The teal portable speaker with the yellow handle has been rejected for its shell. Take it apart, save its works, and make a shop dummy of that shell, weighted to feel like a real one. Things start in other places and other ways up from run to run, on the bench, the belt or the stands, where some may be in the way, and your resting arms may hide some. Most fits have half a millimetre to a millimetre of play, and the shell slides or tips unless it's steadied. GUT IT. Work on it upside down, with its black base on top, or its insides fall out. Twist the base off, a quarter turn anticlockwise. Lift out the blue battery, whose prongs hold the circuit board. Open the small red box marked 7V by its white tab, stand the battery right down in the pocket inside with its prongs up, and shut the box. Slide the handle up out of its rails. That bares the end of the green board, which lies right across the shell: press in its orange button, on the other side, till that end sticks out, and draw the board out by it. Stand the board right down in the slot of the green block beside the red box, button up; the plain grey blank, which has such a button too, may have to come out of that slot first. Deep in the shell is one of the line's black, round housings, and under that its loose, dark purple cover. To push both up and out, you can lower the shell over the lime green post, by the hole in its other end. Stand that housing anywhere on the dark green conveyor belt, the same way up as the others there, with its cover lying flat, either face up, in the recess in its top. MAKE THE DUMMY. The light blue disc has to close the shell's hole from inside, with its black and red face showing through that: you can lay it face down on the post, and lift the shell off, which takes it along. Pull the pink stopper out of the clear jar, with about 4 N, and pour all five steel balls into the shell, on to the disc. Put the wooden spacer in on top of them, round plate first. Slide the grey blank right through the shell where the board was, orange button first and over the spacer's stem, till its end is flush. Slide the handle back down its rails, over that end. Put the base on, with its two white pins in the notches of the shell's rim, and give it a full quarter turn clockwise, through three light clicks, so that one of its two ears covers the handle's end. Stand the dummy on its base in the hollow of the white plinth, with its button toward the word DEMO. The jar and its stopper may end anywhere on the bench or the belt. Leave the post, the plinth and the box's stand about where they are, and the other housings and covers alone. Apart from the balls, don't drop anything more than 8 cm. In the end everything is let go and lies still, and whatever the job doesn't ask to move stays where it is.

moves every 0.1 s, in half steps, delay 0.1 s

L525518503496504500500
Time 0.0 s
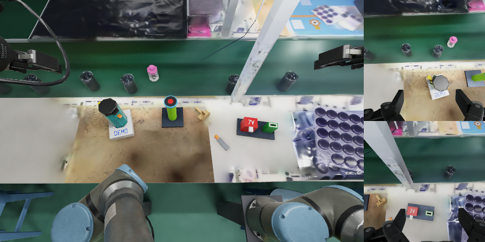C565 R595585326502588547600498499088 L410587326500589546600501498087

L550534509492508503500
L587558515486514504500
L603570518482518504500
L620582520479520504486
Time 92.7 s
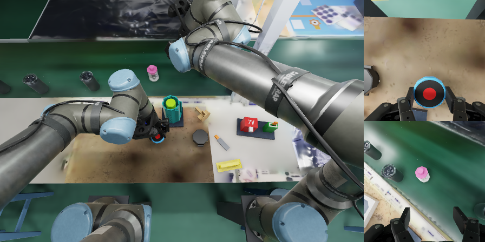C565 R491630384458588524577520561074 L473665308522595477403518484056

R451430375494532574500 L490376549437466447490
R473440369491530581500 L504378549437464447490
R485446366488526583500 L510376550439466446490
R504456366484524585500 L520376551437464447490
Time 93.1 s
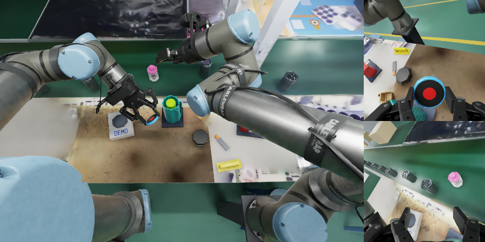C565 R482618361428561533569558544074 L472642317558566452420536452056

R512462368482520584500 L524376551439464446490
R522472380483518579500 L528382549441466450490
R527480392486514572500 L527390547444468452490
R526488416488510557500 L523416537456478464490
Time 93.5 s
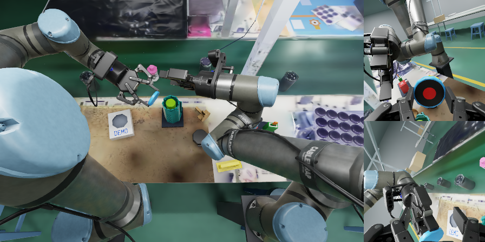C565 R485611338410521539534589529074 L477619326584522451446534423056

R523492431491506546500 L518438529467482473490
R512496467493504523500 L508472514485492488490
R505500485496502509500 L503490505494496494490
R502500499
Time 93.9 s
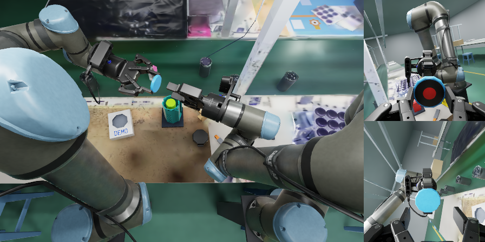C565 R488610327409500542511597523074 L480609331591500458459526412056

R502498499
hold
hold
hold
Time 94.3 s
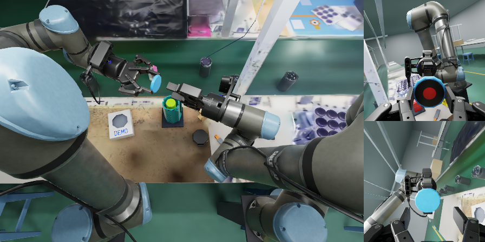C565 R488610327409500542511597523074 L480609331591500458459526412056

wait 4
R476498510501502502500
R453494522
R440496528500504500500
R445498525
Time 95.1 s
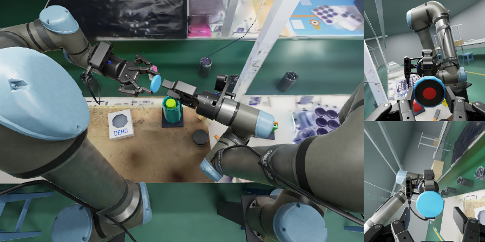C565 R483609330410499543510597523074 L480609331591500458459526412056

R466502514
R484502508
R498504501500500500460
R498502501500500500460
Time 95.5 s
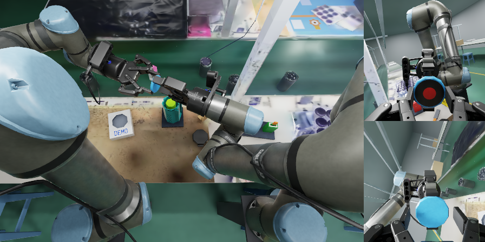C565 R478609332410500544511597523074 L480609331591500458459526412056

R500502500500500500460
R500502500500500500460
R499500498500500500460
R499500498500500500460
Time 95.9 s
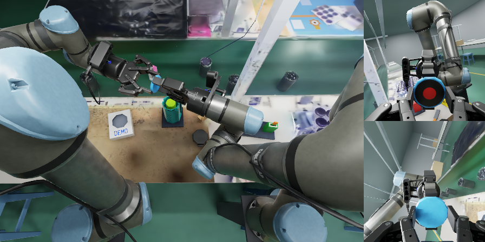C565 R478609332410500544511597523056 L480609331591500458459526412056

R500500500500500500460
hold
hold
L500500500500500500518
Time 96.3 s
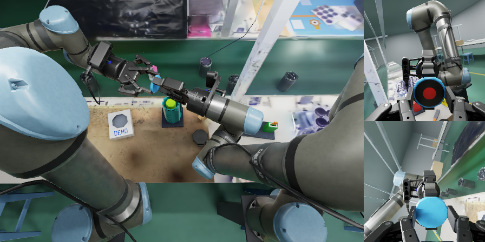C565 R478609332410500544511597523056 L480609331591500458459526412056

L500500500500500500518
L500500500500500500518
L500498500500500500512
L484500508498498501500
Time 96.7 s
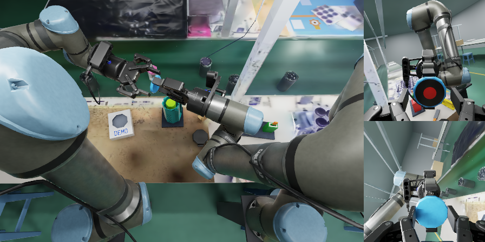C565 R478609332410500544511597523056 L480609331591500458459526412074

L467504516
R512506497496500493490 L444522523494482509500
R525514491493500485490 L434540527489468516500
R530532495481502465490 L422564530481446526500
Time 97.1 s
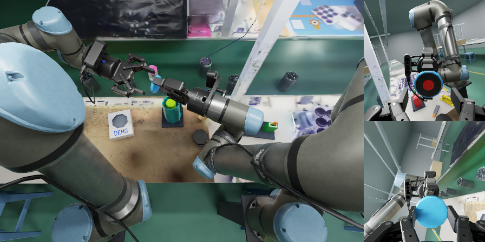C565 R479610332410502544513597522056 L473611334593502464464522409074

R525546503473502449490 L416576531477438528500
R519554512465504437490 L420578526476434529500
R512538509477502455490 L453546515486460518500
R511542510473504449490 L459542514487464517500
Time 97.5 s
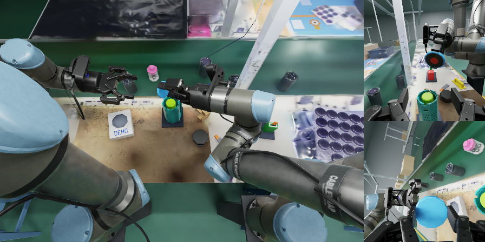C565 R483618333417537542543590505056 L459625339599516498497506400074

R507552512469504442490 L465538512490470514467
R508540509472502447490 L470530509490476511467
R507546512471502445490 L481518507495484508470
R508556514465504437490 L489510505498490504487
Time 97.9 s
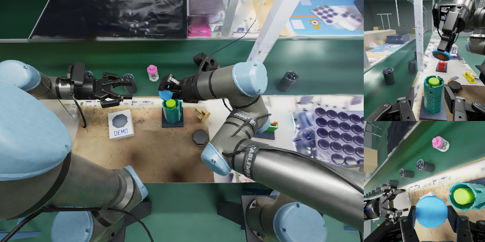C565 R485627335436569534570571489056 L453631341596524513514500401048

R508566521455506420490 L492508503498492504500
R508566516457504423490
R508562516459504426490
R507548512470502443490
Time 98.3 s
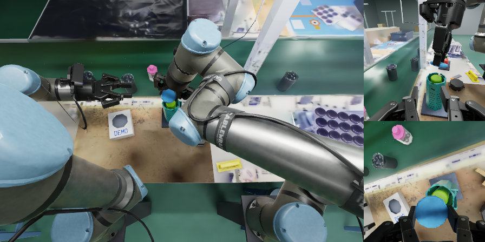C565 R486638338476596513593527474056 L452632341595526517518500402042

R504536510476502458490
R502518503490500480490
R500508500495500491490
hold
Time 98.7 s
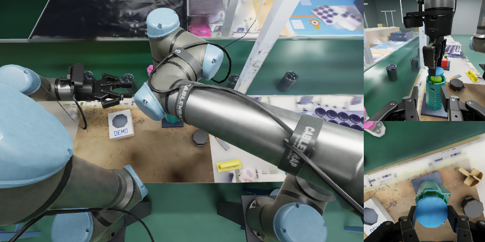C565 R487644340500600501596500471056 L452632341595526517518500402042

hold
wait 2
R502510499
R503520498
R503530498
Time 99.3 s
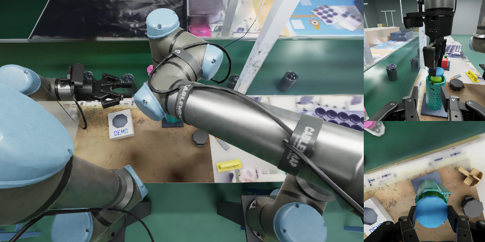C565 R487645340500600500596500471056 L452632341595526517518500402042

R503534498
R502524499
R502512499
R502502499502500499516
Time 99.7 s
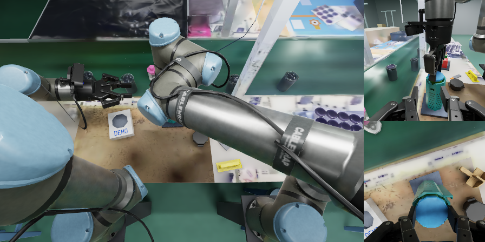C565 R487649339500600500596500471056 L452632341595526517518500402042

R502502499502500499516
R500500500502500499516
R499498498500500500513
hold
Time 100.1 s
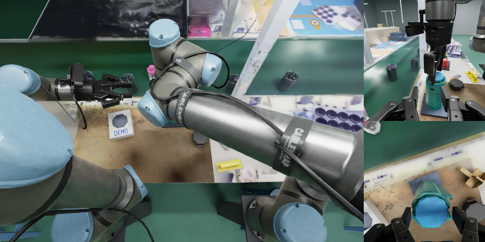C565 R488650339501600501596500471072 L452632341595526517518500402042

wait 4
R497490492
R494478483
R481468493506508506500
R471466511509518511500
